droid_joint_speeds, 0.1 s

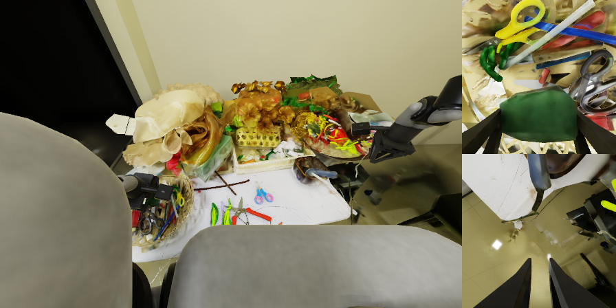R joints -107 66 -116 -87 36 24 -57, 390 -409 214, -1 1 -100, 89 -46 -1, 16. L joints -71 95 -101 -121 -11 9 -33, 311 339 101, 22 -4 -97, -97 13 -23, 61. Torso joints 539. Base. Camera 63 61 574, 69 0 -72, 0 -100 0

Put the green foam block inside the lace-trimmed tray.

[0.00, 0.00, 0.00, 0.00, 0.00, 0.00, 0.00, 0.81, -0.23, 0.25, -0.11, -0.18, -0.46, -0.35, -0.16, 0.37, 0.000, 0.000, 0.000, 0.00]
